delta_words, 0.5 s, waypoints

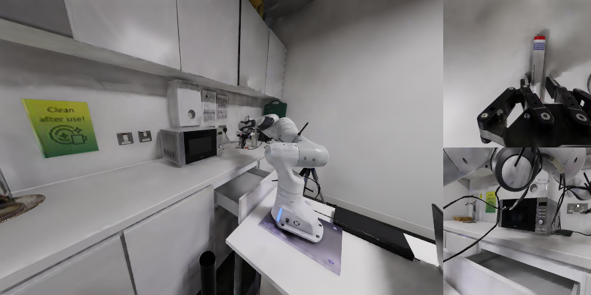R 238 336 1384, -12 98 18, 4 -18 98, 36. Camera 353, 0 24 97, 100 0 0

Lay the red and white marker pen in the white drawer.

R left 2 down 1 near 2 ccw 1 close 36
